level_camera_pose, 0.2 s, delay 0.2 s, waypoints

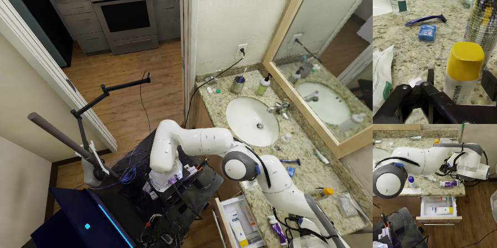R 567 930 104, 36 44 82, 92 0 -40, 65. Camera 996, 0 85 53, 100 0 0
R642732276536544582592500460065

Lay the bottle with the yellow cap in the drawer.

R642732276536544582592500460062
